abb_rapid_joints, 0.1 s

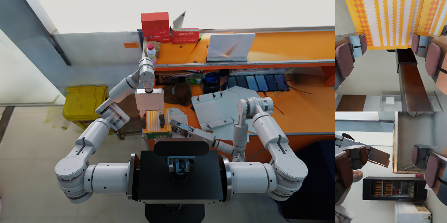R joints -22 93 87 107 112 109 -127, 381 26 130, 42 91 0, 0 -1 -100, 101. L joints -151 -100 140 -84 -70 128 -84, 376 142 144, -31 0 -95, -1 -100 0, 102. Camera -125 28 1280, 47 2 -88, 0 -100 -2
T_ROB_R: MoveAbsJ [-21.9,92.6,86.8,107.2,111.8,108.9,-127.4], vmax, fine, tool0;
T_ROB_R: g_MoveTo 100.7;
T_ROB_L: MoveAbsJ [-150.8,-99.6,140.5,-83.6,-70.3,128.0,-83.7], vmax, fine, tool0;
T_ROB_L: g_MoveTo 101.8;

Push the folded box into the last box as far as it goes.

T_ROB_R: MoveAbsJ [-22.1,92.5,86.6,107.0,111.4,109.1,-127.4], vmax, fine, tool0;
T_ROB_R: g_MoveTo 100.3;
T_ROB_L: g_MoveTo 102.0;
